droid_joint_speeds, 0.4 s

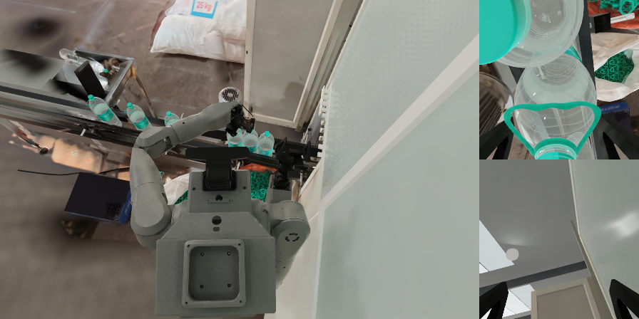R joints 25 5 -6 147 -8 40 0, 291 -278 705, 30 -17 94, -6 -99 -16, 89. L joints 70 21 -84 -81 -18 31 83, 620 -51 310, 7 -1 -100, -87 49 -7, 72. Camera -189 -46 1488, 47 -2 -89, -2 -100 1

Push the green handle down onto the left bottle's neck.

[0.00, 0.00, 0.00, 0.00, 0.00, 0.00, 0.00, 0.01, 0.06, -0.19, -0.06, 0.19, 0.06, 0.01, -0.02, 0.18]
